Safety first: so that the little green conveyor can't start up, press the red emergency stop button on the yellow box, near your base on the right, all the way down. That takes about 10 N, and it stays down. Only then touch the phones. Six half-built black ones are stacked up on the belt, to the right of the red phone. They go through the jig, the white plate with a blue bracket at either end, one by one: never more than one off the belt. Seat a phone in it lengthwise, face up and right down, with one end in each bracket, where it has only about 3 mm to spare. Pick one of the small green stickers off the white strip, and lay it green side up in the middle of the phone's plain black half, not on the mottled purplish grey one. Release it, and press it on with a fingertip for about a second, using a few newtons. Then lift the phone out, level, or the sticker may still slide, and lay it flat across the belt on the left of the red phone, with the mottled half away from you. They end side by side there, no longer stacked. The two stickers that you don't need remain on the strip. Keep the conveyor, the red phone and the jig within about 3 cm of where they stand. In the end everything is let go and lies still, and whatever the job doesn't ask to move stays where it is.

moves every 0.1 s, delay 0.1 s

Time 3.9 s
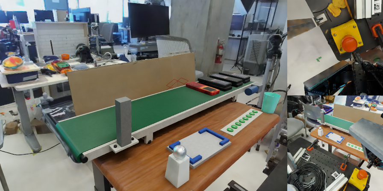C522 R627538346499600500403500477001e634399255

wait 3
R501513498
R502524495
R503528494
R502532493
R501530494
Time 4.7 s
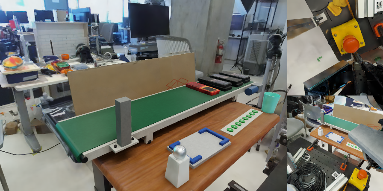C522 R627543346500600501402500478001e633399259

R500527496
R500520496
R499517496
R499514496
R499512496
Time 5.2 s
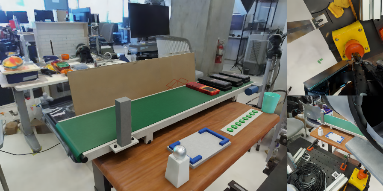C522 R627550346501600501403501478001e631399268

R499512496
R499512496
R499512496
R499512496
R499510496
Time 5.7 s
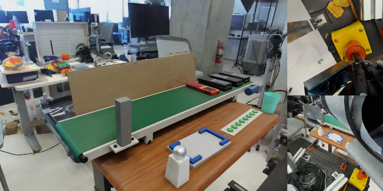C522 R627553346501600501402501479001e629400271

R500508496
R500507496
R500507496
R500507496
R500507495
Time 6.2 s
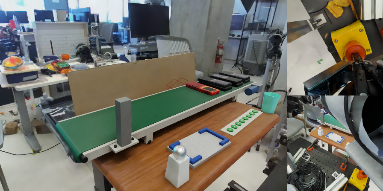C522 R627553346500600501402501479001e629400272

R500506495
R500505495
R500503495
R500503495
R500503495
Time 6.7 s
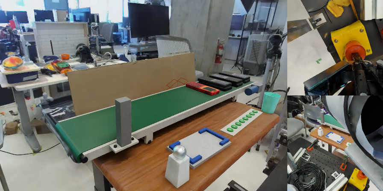C522 R627554346500600501403500477001e629400271

R500503495
R500503495
R500503495
R500503495
R500503495
R500503495
R500503495
R500491498
R500478501
R490461503499496500540
R481446505500492500540
R461449509501490500540
R446459510501490500540
R437473510500490499540
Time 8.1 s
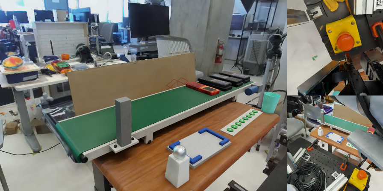C522 R618543349499600502405499467032e630399265

R433483510499491499540
R433487512498492498540
R434490514498493498538
R434491516498493498529
R434492517498493498520
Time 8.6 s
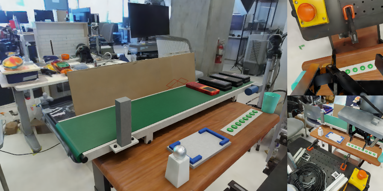C522 R592540353498600503411499454078e626399267

R434493518498493497510
R433493518497493497500
R433492518497493497500
R432492519498493498500
R452493515498496498500
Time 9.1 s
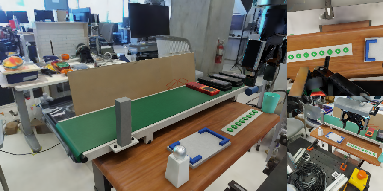C522 R567539358498600502418500442088e616401276

R473494510498499498500
R491493506498501498500
R499492503498503498500
R500490501498503499500
R500489501498503499500
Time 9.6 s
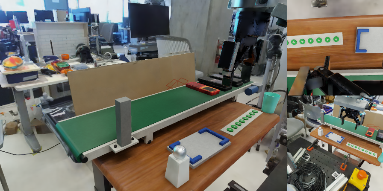C522 R560540360499600502420500440088e611403280

R500490501
R501492500
R501494498
R501497497
R501498498
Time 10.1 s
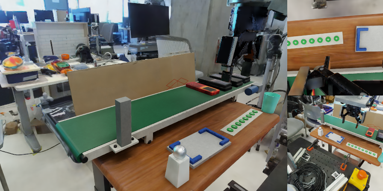C522 R560537361500600500419500442088e611402280

R501499498
R501500498
R502501498
R502501498
R502501498
R501501499
hold
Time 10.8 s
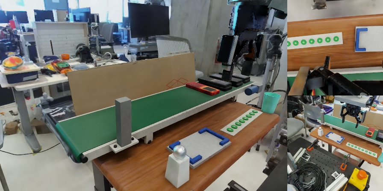C522 R560537360500600500419500442088e611402280

hold
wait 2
R505499521501499500492
R511498542501499500492
R515497562501498500494
R517499576500497500500
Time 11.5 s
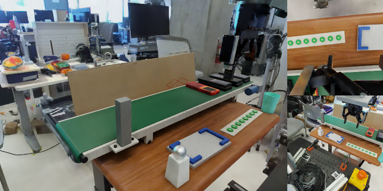C522 R563535366499600502418500443080e611403282

R516503580499496499500
R514506581498496499500
R512507581497496499500
R511507581497496499500
R511507582497495499500
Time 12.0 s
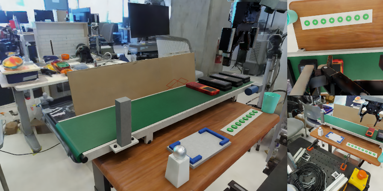C522 R571533392499600502419501442080e608409294

R510507582498495499500
R510507582498495499500
R511508582498495500500
R511508583498495500500
R511508583498495500500
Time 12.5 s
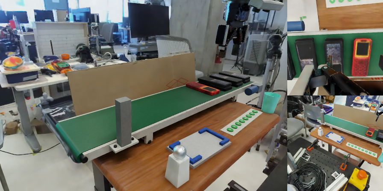C522 R578531417500600502420501440080e605419309

R505509563498496500500
R498511542499496500500
R493512524499496500500
R490510514499496500500
R491507510499496500500
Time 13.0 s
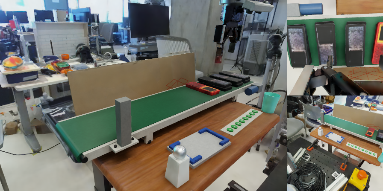C522 R581532431500600502420501439080e604428319

R492506508499497500500
R494505508
R496503507
R499501506
R502499504
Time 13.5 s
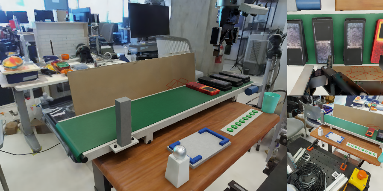C522 R578534433500600500422500437080e603431321

R503498501
R502498499
R501498498
R500499498
R500499498
